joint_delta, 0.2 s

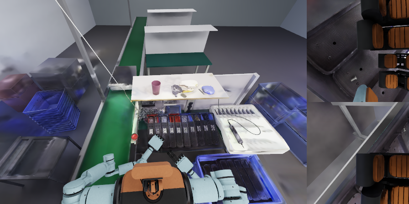R joints 94 -53 15 75 -137 -68 -40, 269 -224 44, 45 2 -89, -86 -26 -44, 145, tips -79 -43 124, -126 -204 92, -100 -217 86, -14 -82 62, 5 -92 53. L joints -126 -108 -7 53 81 -37 80, 435 -87 69, 24 6 -97, 92 -34 21, 19, tips -73 83 100, -70 109 105, -47 120 105, -12 83 62, 8 92 53. Camera -84 0 1219, 68 -4 -73, -6 -100 0

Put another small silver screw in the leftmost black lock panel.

R500500500500500500500501t500500500i500500500m500500500l500500500 L500501499501499501501507t500500500i500500500m500499500r500500499l500500500
